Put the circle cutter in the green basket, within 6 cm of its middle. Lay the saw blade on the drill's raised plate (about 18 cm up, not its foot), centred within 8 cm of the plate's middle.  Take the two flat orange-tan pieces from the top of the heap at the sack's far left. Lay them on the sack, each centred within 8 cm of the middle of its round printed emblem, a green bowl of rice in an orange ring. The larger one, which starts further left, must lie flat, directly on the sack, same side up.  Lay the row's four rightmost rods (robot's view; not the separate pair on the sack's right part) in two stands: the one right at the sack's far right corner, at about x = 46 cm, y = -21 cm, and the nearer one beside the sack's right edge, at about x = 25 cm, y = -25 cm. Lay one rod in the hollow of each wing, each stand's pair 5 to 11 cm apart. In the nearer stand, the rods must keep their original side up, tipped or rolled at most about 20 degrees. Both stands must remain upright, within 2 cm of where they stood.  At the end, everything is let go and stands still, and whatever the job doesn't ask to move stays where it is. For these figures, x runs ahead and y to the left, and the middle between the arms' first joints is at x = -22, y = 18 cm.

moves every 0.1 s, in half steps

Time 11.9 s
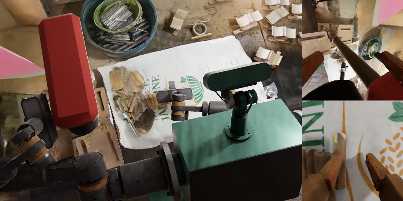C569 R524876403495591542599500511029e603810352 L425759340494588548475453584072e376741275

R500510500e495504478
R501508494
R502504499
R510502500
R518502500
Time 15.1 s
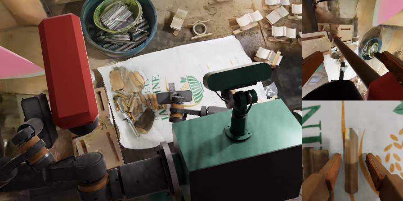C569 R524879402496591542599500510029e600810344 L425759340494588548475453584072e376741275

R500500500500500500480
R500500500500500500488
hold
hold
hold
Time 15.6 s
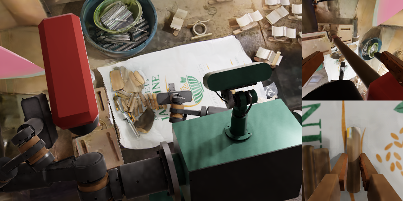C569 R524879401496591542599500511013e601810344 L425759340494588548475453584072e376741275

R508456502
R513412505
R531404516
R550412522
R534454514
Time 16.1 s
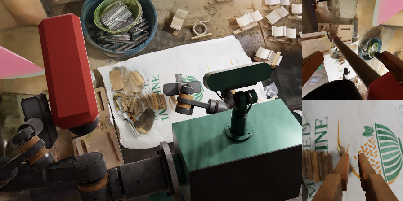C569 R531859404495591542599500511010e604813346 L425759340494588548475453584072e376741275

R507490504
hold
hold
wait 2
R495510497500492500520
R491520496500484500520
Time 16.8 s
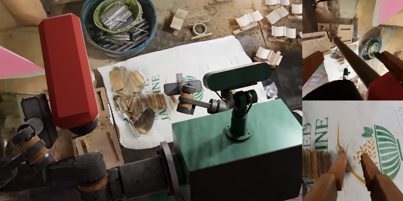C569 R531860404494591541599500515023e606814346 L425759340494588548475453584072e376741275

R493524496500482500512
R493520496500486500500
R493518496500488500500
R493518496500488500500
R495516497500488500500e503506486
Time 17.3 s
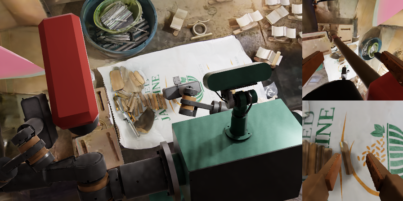C569 R529865403488591540596500528030e608816346 L425759340494588548475453584072e376741275

R495514497500490500500e501504486
R497514495498492500500
R497512497500492500500
R496510499500494500500
R498508500500494500500
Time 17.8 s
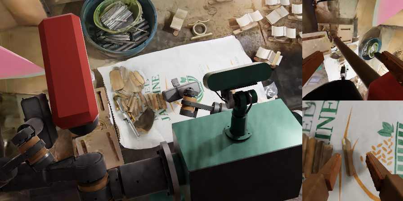C569 R528868402485591539594501535030e609817345 L425759340494588548475453584072e376741275

R498508500500494500500
R498508500500494498500
R497506497500494500500
R497506497500494500500
R498506500e498502489
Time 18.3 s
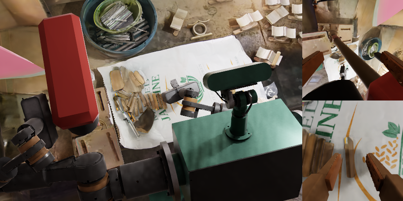C569 R527870402483591538592500540030e610817345 L425759340494588548475453584072e376741275

R498506500500496500500e497502489
R499506498
R498506500500496500500
R496506499
R498506500500496500500
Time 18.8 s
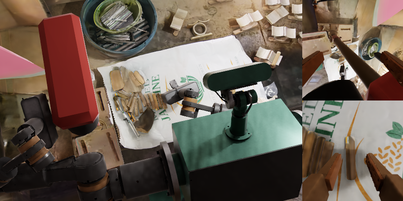C569 R526871402482591538590500543030e610818344 L425759340494588548475453584072e376741275

R499506498500494500500
R499506498
R498504500500496500500
R498504500
hold
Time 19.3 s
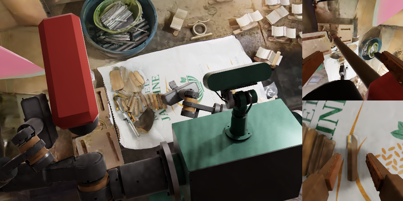C569 R526872401480591537589501546030e611818344 L425759340494588548475453584072e376741275

hold
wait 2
R500512498
R501524496
R502522499
R502522499
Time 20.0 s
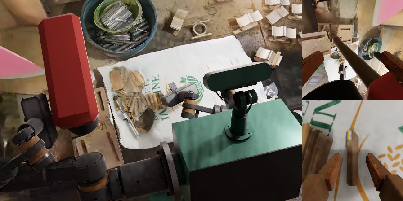C569 R526876401480591537589501546030e611819343 L425759340494588548475453584072e376741275

R500526500
R502518500
hold
R500500500
R500500500
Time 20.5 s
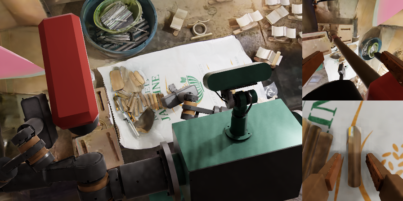C569 R525878400480591537589500546030e611819343 L425759340494588548475453584072e376741275

hold
hold
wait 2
R501504504
R500508510
R500506508
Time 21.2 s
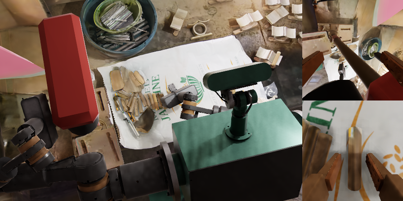C569 R525878401480591537589500546030e611818343 L425759340494588548475453584072e376741275

R501504502
R500504500500500500480
R500502500500500502480
R500500500500500500488
hold
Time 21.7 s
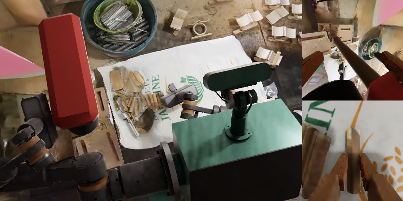C569 R525879401480591537589501546013e611818344 L425759340494588548475453584072e376741275

hold
hold
R508456502
R515412506
R531404516
R552412523
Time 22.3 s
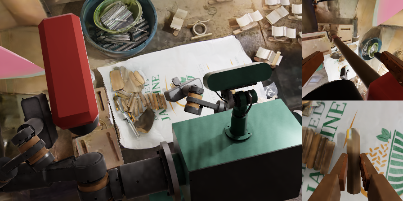C569 R530862403480591537589501547013e612819345 L425759340494588548475453584072e376741275

R533452516
R507488506
hold
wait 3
R517500516500506500500e506504501
R565500557500522500500e520510511
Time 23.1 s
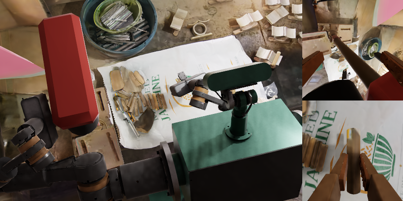C569 R537859408481591538590501543013e615820347 L425759340494588548475452584072e376741275

R627500605498542500500e538516523
R689498636498558500500e554520532
R735492643500568500500e564522534
R763488629500576498500e566520534
R768484601500576500500e564516534
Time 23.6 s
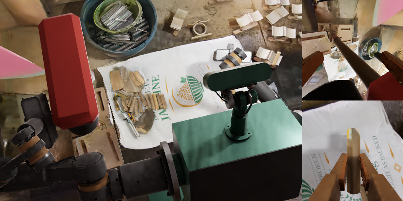C569 R594857441506591540599500485013e629825354 L425759340494588548475453584072e376741275

R747480570502568500500e557512526
R698482540502554500500e545508519
R618488516502532500500e528504511
R544494506500512500500e511502505
R508500502
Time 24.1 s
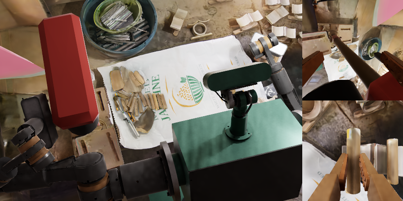C569 R629854449520591537588500453013e638827358 L425759340494588548475453584072e376741275

hold
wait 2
R499512498
R499522498
R499528498
R497528497
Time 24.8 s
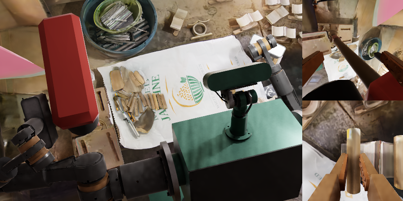C569 R628859448520591537588500453013e638827357 L425759340494588548475453584072e376741275

R497520495
R499508498500502500508
R500502500500502500508
hold
hold
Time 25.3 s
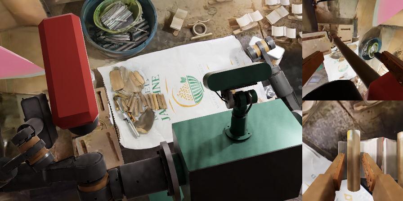C569 R628860448520591537588500453020e637828356 L425759340494588548475453584072e376741275

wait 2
R496466499
R492430498
R468424496502498500509
R447436491502498500509
R463466493
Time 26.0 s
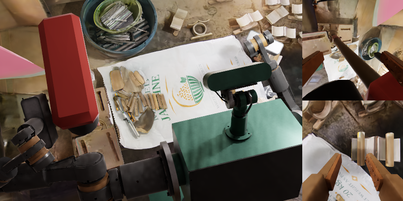C569 R621846446520591537588500453029e632824360 L425759340494588548475453584072e376741275

R488490499
hold
hold
R489502502e498500500
R457506500502492499500e491498496
R413514495505484497500e484498490
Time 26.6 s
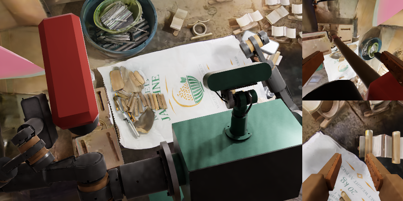C569 R614846446519590539590500456029e630823360 L425759340494588548475453584072e376741275

R372524486505476497500e475494486
R342532472507470496500e467492482
R322540455507468496500e462490477
R310546434507464496500e457488475
R309550415509464498500e456486471
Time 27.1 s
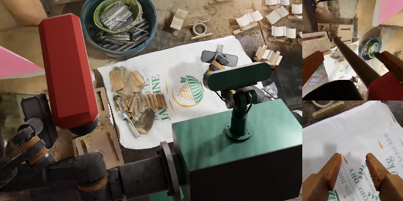C569 R569856435509586549599500484029e620821355 L425759340494588548475453584072e376741275

R318552401509464498500e454484468
R333552390509466498500e454482468
R354550389508470500500e457482467
R377544394506472499500e460482468
R402538404506476499500e466484471
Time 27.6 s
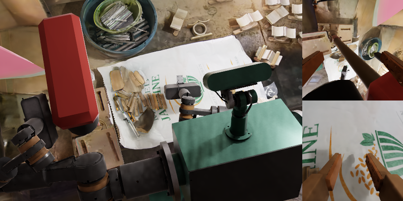C569 R530869407494583556599500512029e610817347 L425759340494588548475453584072e376741275

R426530423506482501500e473486475
R450522443504486501500e480490481
R471512466502492500500e488494489
R491504487e495496497
hold
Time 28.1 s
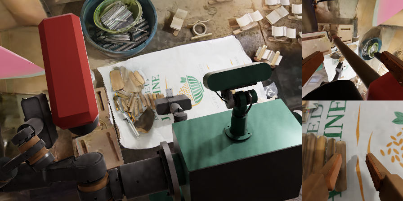C569 R521873397488581557598500520029e606815343 L425759340494588548475453584072e376741275

hold
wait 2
R498512500500494500500
R498524500500488500500
R502520500500492498500
R504512501
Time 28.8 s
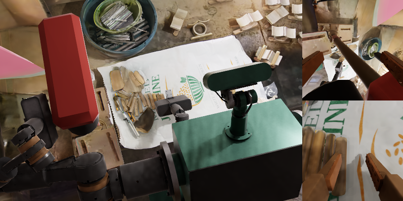C569 R520876397485581557597500525029e608816344 L425759340494588548475453584072e376741275

R502506500
hold
R510500500
R520500503
R523502506
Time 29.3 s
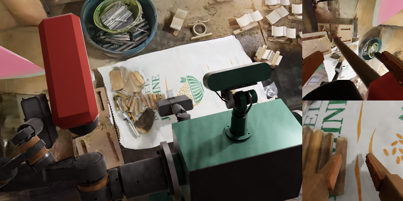C569 R522876397484581557597501525029e609817344 L425759340494588548475453584072e376741275

R521502507
R514502503
R508500502
R504498501
R502490500e500502490
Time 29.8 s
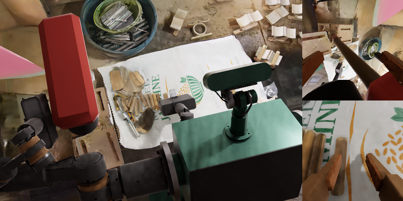C569 R525876398485581557597500525029e612818344 L425759340494588548475453584072e376741275

R498482500e498502489
R480476487
R461466474
R473478483
R491492496
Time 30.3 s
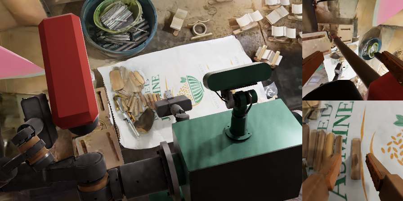C569 R519870394485581556597500526029e607816342 L425759340494588548475453584072e376741275

hold
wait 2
R503512503500502500500
R507524506500504500500
R509526506500506500500
R507522504
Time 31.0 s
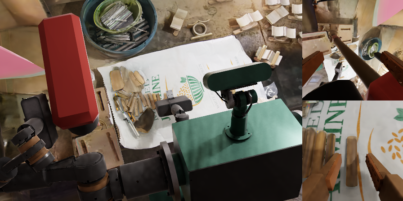C569 R521874395487581557597500522029e607816342 L425759340494588548475453584072e376741275

R503522503
R500526500
R500518500
R500504500
hold
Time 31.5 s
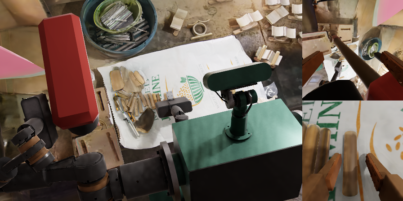C569 R521878396487581557598500522029e607816341 L425759340494588548475453584072e376741275

R500498500500500500480
R500500500500500500480
R500500500500500500488
hold
hold
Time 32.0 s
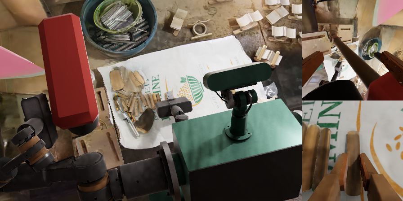C569 R521878396487581557598500522013e607816341 L425759340494588548475453584072e376741275

hold
R508456502
R515412506
R532406514
R550414522
R535454517
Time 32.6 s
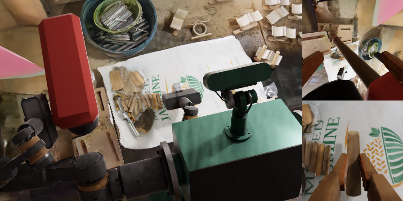C569 R529859398487581557598500522013e613819345 L425759340494588548475453584072e376741275

R509488504
hold
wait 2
R511506513500498498500e510504511
R540520547498492493500e536510538
R581528590497484487500e571516573
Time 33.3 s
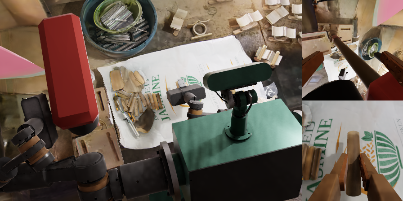C569 R535862405487583555596497527013e619820351 L425759340494588548475452584072e376741275

R617520629498478483500e603512601
R641502651498476483500e625500614
R652474656501474486500e637484615
R650448645505474487500e640468604
R635434623507476489500e625460586
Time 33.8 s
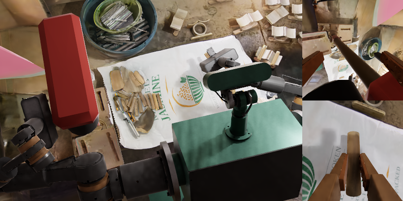C569 R571857441486585551585484550013e650818377 L425759340494588548475452584072e376741275

R606434591506482493500e600460561
R565454555505490497500e562474533
R523480522e524490512
R505496503
hold
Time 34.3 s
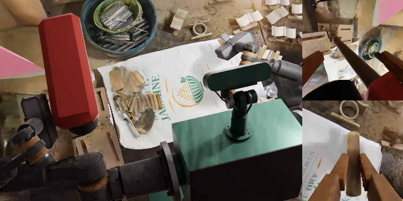C569 R583850451484584552581481555013e663813384 L425759340494588548475452584072e376741275

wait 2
R507500514500502502500e504500501
R531500549499506506500e515500499
R566500592499510512500e525500498
R598500622500516516500e536500496
R626500633502520519500e538500497
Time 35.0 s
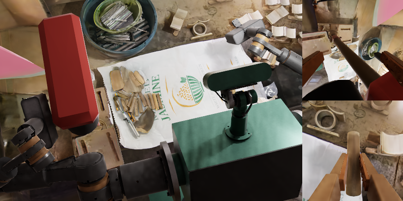C569 R594850468480582553586488550013e667813384 L425759340494588548475452584072e376741275

R640502626503522521500e538500495
R641506608504520519500e534500494
R621506580505516514500e526500494
R578504545502512509500e515500495
R529502515501506504500e506500499
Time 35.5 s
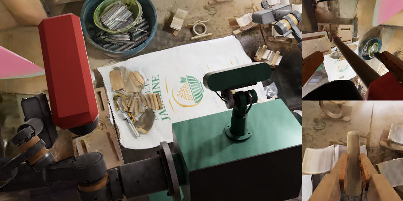C569 R625850493477577559593500536013e675813382 L425759340494588548475452584072e376741275

R505500503
hold
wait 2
R498512500
R499524498
R501530496498502500500e520492501
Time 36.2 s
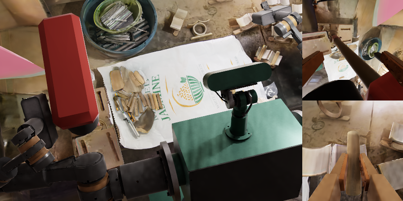C569 R625853493477577560593501536013e675814382 L425759340494588548475452584072e376741275

R499528498e525488506
R506516499500502498508
R502504500500502498508
hold
hold
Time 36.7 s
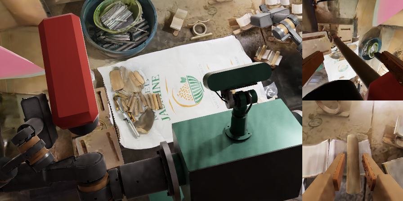C569 R625856493478577560594500534020e678813382 L425759340494588548475452584072e376741275

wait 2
R496464499
R490430498
R466424494501498502509
R449436490502500500509e477490519
R466464494e481494512
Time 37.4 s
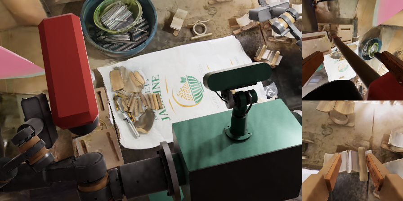C569 R618842491478577560594500534030e676810386 L425759340494588548475452584072e376741275

R488490499
hold
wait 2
R491506496498500501500e496500501
R462522480494500501500e481504502
R425542459490500500500e463506501
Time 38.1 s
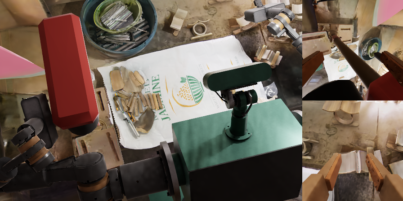C569 R613844489478578558594501534030e672810387 L425759340494588548475452584072e376741275

R391560439485498501500e445508499
R366572416482498498500e429510497
R348574398481500495500e415508496
R338572379483500496500e404506489
R335566366487500495500e397506481
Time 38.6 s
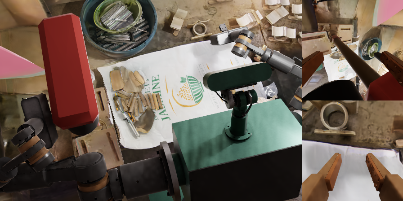C569 R576863463481587545595504532030e651812385 L425759340494588548475452584072e376741275

R338556354489502493500e391502476
R345542350494502492500e388496471
R353528349500502492500e389490465
R366512355505504495500e395488458
R381498362511502498500e402484454
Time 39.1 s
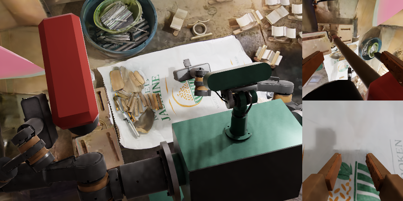C569 R541871428488589544596500528030e625811377 L425759340494588548475452584072e376741275

R395488374512502501500e413482452
R409480392514504503500e421480454
R424476408515502506500e434480457
R440476426513502505500e449482465
R457480447509502504500e461484472
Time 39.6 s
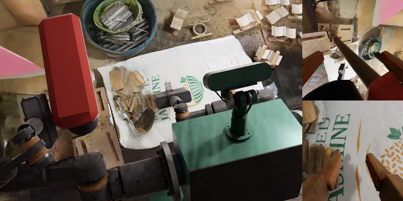C569 R518866399486582555597500524030e606806366 L425759340494588548475452584072e376741275

R476486470505500503500e479492485
R490494489e493496494
hold
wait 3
R500512500
R500522500
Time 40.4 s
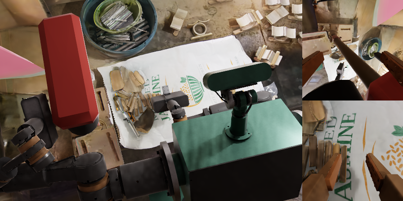C569 R516866397486581557597500524030e604805363 L425759340494588548475452584072e376741275

R500528500e500518465
R498528500e498522456
R499532494
R500530498
R500528500
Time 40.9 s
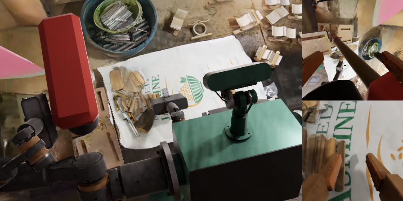C569 R516874397486581557597500524030e604808357 L425759340494588548475452584072e376741275

R500528500e494510466
R500520500e496512464
R501516494
R500506498
R502502500
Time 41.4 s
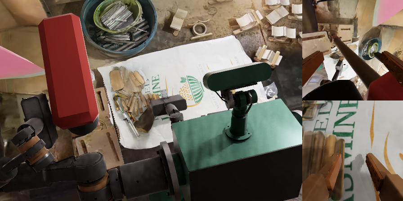C569 R515876397485581557597501524030e603810352 L425759340494588548475452584072e376741275

R510502502
R516502502e514516485
R518502502e517518481
R520506501
R514502503
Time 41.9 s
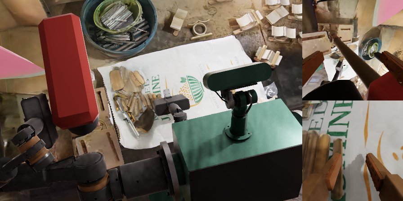C569 R518876398484581557597502524030e606813350 L425759340494588548475452584072e376741275

R506498501
R502490500
R500482500e497502487
R480472487e479492474
R463470473
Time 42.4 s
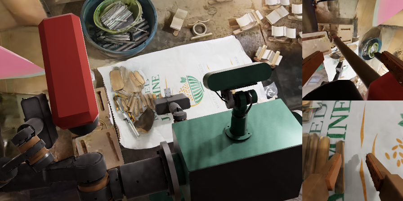C569 R517873397486581557597500523030e606813348 L425759340494588548475452584072e376741275

R473480483
R493494496
hold
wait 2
R502512500500496500500
R502524499500492500500
